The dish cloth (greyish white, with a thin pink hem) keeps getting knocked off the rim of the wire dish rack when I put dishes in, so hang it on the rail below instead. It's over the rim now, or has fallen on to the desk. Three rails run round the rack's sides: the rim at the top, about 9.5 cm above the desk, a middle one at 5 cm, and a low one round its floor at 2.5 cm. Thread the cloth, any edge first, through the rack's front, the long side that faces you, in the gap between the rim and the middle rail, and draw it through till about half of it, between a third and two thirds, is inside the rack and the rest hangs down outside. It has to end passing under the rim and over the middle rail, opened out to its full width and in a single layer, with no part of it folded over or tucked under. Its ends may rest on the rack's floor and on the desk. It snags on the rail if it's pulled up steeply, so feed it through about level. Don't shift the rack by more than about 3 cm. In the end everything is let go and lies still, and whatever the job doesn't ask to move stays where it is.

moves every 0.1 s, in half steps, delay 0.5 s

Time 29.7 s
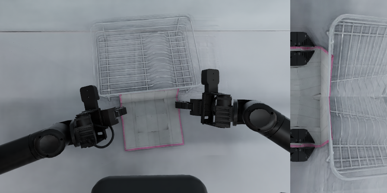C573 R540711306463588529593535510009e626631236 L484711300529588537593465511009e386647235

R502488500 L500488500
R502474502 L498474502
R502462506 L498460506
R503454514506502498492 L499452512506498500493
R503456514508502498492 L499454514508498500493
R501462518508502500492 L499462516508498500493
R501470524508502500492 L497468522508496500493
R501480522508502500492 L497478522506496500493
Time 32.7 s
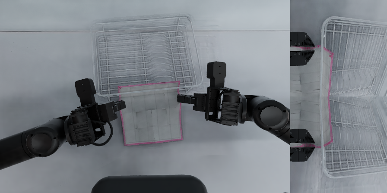C573 R540697309463586534593536510009e628626236 L484698303528587541593465511009e385645237

hold
hold
hold
hold
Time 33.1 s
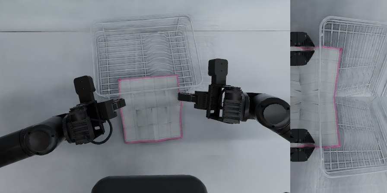C573 R540695310463586534593536510009e628625236 L484695304528587541593465511009e385644238

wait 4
R502500504 L498500502502500500493
R502500508500502498492 L498500508
R501500512 L497500510502500502493
R501502512502500500492 L497500512
R504502506 L498500508
R502504500
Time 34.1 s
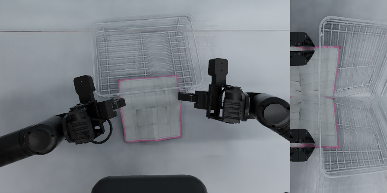C573 R540695311463586534593536511009e628625237 L484695304528587542593465511009e385644238

R504504500
R504504498
R504504498
R504502498
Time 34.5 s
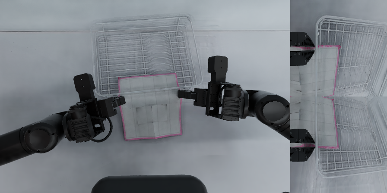C573 R540694313463586535593536511009e627626237 L483694306527586543593465511009e385644239

R504502498
R504504498
R504504498
R504502498
R504502498
R502502498
R502502498
R504502498500500498514 L500502498500500500515
R502504498500500498514 L500502498500500500515
R500502498498500500511 L500502498500500500512
R490500493498500504505 L508498496500500498505
R492498496 L508498496
R492500496 L506500494
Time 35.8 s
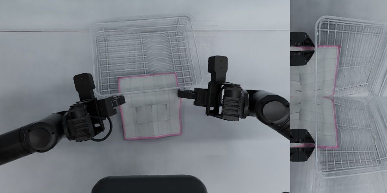C573 R540694313463586536593535511010e627626237 L483695306527586543593465511010e385644239

R496500498 L504500496
hold
R500490494498498500500 L498490494498502498500
R505480490494498500500 L497480488494502498500
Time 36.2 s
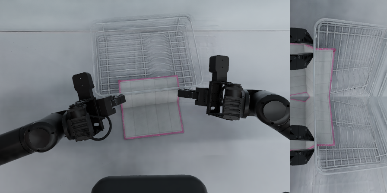C573 R541695313465586536593534510021e628626237 L482695307526586543593466512022e385644239

R512458499488496497500 L490458497488504499500
R514442509482494497500 L490440507484508499500
R506444544480492497500 L484442543482508499500
R497460560480492497500 L485460559480506499500
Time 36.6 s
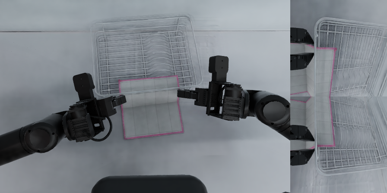C573 R540694312464587534593535510021e627626238 L483695305527587542593465512022e385643239

R491474550486496499500 L487472555488502499500
R492492540490496499500 L490492544492502500500
R496508534490496499500 L494508536490504499500e510482529
R494512530490498499500 L494512534492502500500e508480528
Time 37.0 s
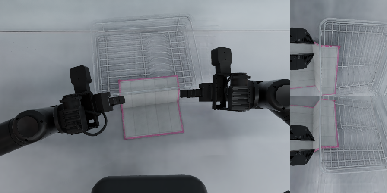C573 R543686312465591520594534510021e625626244 L482687304530591527593466511022e384639243

R497508526492498500500 L495508528494502500500
R497506520 L497506520494502500500
R499504512 L497504514
R499506510498500498500 L497506512
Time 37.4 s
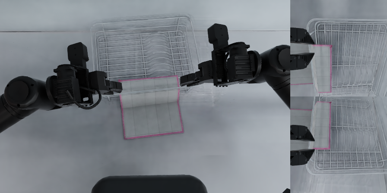C573 R541684321465593510593534510021e616629256 L480684313532593518593466511022e387637250

R499508510496500498500 L499510510498500500500
R497510510 L499510512496500500500e501484512
R499510510496498500500e491490516 L499510512e501482514
R500508508e493488514 L495506510
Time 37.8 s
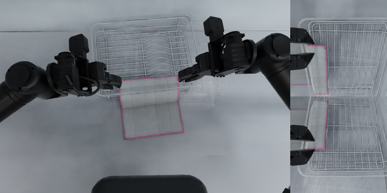C573 R540686324464593506593535510021e612630261 L480686317533593514593466511022e389635254

R502504506 L496504504
R500500502
R502500502
hold
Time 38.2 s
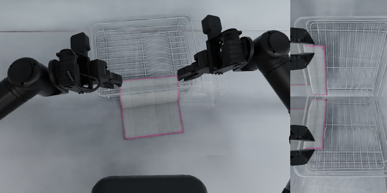C573 R540688326465593504593535510021e610630263 L480688319533594512593465511022e390634256

hold
hold
hold
R500510498 L502508502
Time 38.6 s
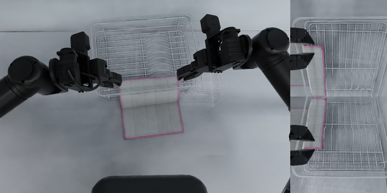C573 R540688327465594503593534510021e609629265 L480688319533594512593466512022e390633256

R500518498 L504518502498502500500
R498528496 L506528498
R498528496 L506532498
R498526494 L506530496
R498518496 L506520496
R498514498 L506516496
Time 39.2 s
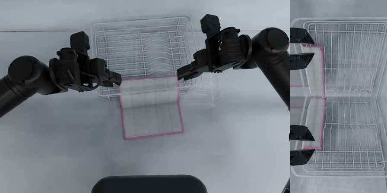C573 R540690327465594503593534510021e609629264 L480689320533594512593466511022e390633257

R496514500 L506516498
R496514500 L506518496
R496514500 L506518496
R498510500 L506514496
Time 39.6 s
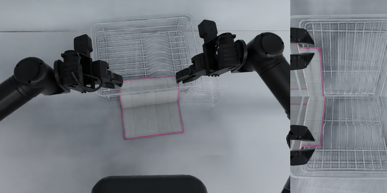C573 R540695326465594503593534510021e609631264 L480694320533594512593466511022e391635257

R498508500 L504510498
R498508502 L504510498
R498506502 L504508498
L504506496
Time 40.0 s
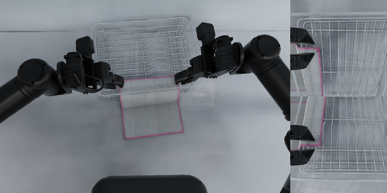C573 R539697326465594503593534510021e608632264 L481697320533594512593466511022e392636257

L502504498
L502502498
L502502496
L502502496
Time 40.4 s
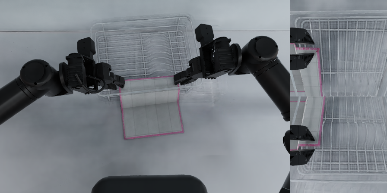C573 R539699326465594503593534510021e608633264 L482698321533594512593466511022e392636257

hold
hold
hold
R500500500500502500478 L500500500500500500478
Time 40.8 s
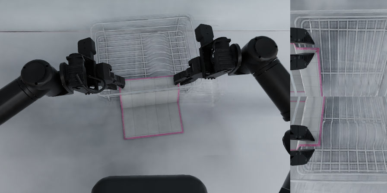C573 R539699326465594503593534510021e608633264 L482699321533594511593466511022e393637257

R500500500500502500478 L500500500500500500478
R502500498500500500486 L500500500500500500486
R504502500500500498490 L496500502500500500492
R504502500500500498490 L496500502500500500492
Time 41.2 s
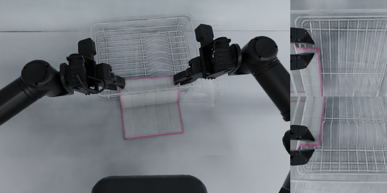C573 R539699326465594503593534510021e608633263 L482699320533594511593466511022e393637257

R504500500500500500490 L498500502500498500492
hold
hold
hold
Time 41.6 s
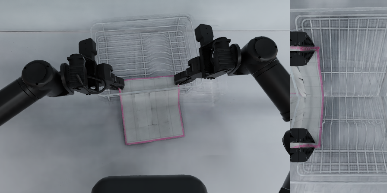C573 R538699326465593503593535510010e608633263 L483699320533594511593465511010e393637257

hold
R500498506 L498496504
R499494510 L500494508
R495488520 L499488520
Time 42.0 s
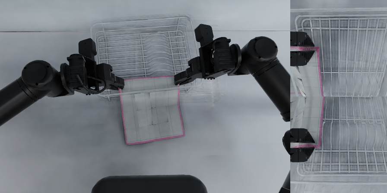C573 R538699325465593503593535510010e608633263 L483699320533594511593465511010e393637257

R495484528 L499482528
R490480540 L498480540
R490480546 L497482548
R488488545 L495488548
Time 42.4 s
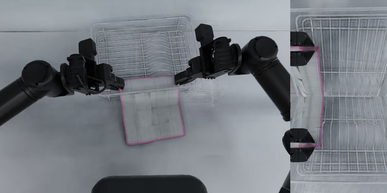C573 R538698326464593503593535510010e607633264 L483699320534594511593465511010e393637258

R490496540 L498494542
R490498532 L498498534
R493496518 L501498518
R493498516 L499500514
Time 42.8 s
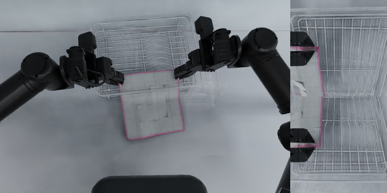C573 R538695333465594503593535509010e602631269 L482696327533594511593466511010e396636261

R495502516 L501502516
R493502516 L499504518
R493502514 L499502516
R495502512 L499502514
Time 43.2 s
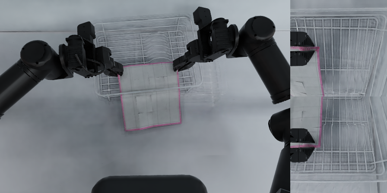C573 R537695339465594503593535509010e597629274 L481695333533594511593466512010e399634265

R495502512 L499502514
R495502514 L499504514
R495502510e498484508 L499502510
R496500504e504486504 L500500506
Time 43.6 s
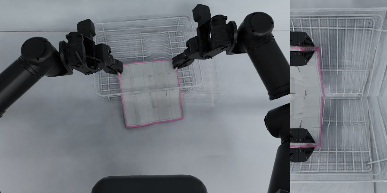C573 R536696342465594503593535509010e594628276 L481696336533594511593465512010e400634266

hold
hold
hold
hold
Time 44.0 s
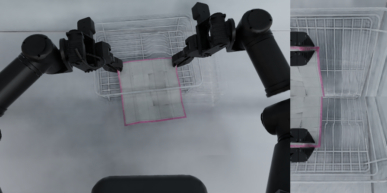C573 R536697344464593503593535509010e592627277 L481697338533594511593466512010e401634267

hold
hold
hold
hold
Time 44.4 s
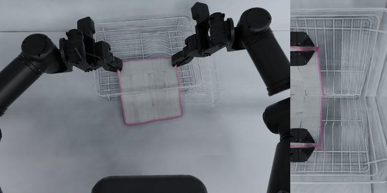C573 R536697344465594503593535510010e593626278 L481697338533594511593465512009e401634267

hold
R500498500500500500515 L502500498500502500517
R500498500500500500515 L500500498500502500517
R500500500500500500512 L500500500500500500514
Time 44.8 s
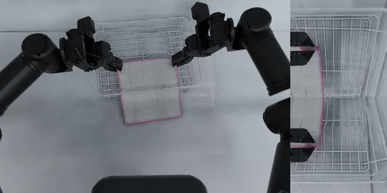C573 R536697344465594503593535510010e593626278 L481697338533594511593466512009e402634267

R498500498500500500505 L502498500500500500506
hold
hold
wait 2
R502494500 L498494500
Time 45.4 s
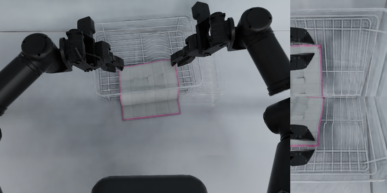C573 R536696345465594504593534510023e593626278 L480697338533594511593466511024e402634267

R506488500 L494488500
R518470497504500500500 L484470493504498500500
R526452495508502500500 L475454489508496500500
R541434488514506501500 L465434478514496501500
